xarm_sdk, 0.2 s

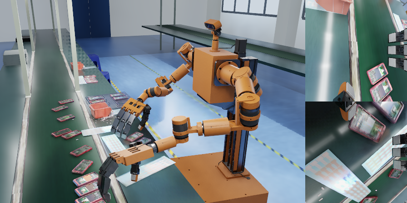R 548 -38 47, 2 -25 -97, -100 -8 0, 114, tips -128 -32 146, -226 -162 111, -204 -195 106, -176 -220 94. L 691 639 118, -23 12 -97, 53 85 -2, 115, tips -129 40 142, -208 171 112, -183 201 109, -152 225 99. Base. Camera 838 1683 872, -22 -91 -34, -97 24 0
right.set_servo_cartesian([548.3, -37.6, 47.4, -179.8, -14.3, -85.6])
right.set_gripper_position(850)
right.move_thumb(-127.8, -32.4, 146.4)
right.move_index(-226.2, -162.1, 110.5)
right.move_middle(-203.9, -194.6, 106.2)
right.move_ring(-175.8, -220.4, 94.2)
left.set_servo_cartesian([690.8, 639.3, 117.5, -178.9, -14.9, 147.9])
left.set_gripper_position(806)
left.move_thumb(-129.1, 40.4, 142.4)
left.move_index(-207.7, 171.0, 111.8)
left.move_middle(-183.0, 201.4, 109.5)
left.move_ring(-152.5, 224.5, 99.3)
base.move(0.0, 0.0, 0.0)

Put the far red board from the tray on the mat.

right.set_servo_cartesian([546.5, -48.4, 68.5, -180.1, -13.9, -85.4])
right.set_gripper_position(848)
right.move_thumb(-127.7, -32.6, 146.3)
right.move_index(-226.8, -162.4, 109.9)
right.move_middle(-203.8, -194.5, 106.3)
right.move_ring(-175.5, -220.3, 94.4)
left.set_servo_cartesian([690.9, 639.1, 117.5, -179.0, -14.9, 147.9])
left.set_gripper_position(804)
left.move_thumb(-128.5, 40.8, 142.3)
left.move_index(-207.4, 170.7, 112.1)
left.move_middle(-183.2, 201.6, 109.3)
left.move_ring(-152.9, 224.9, 99.0)
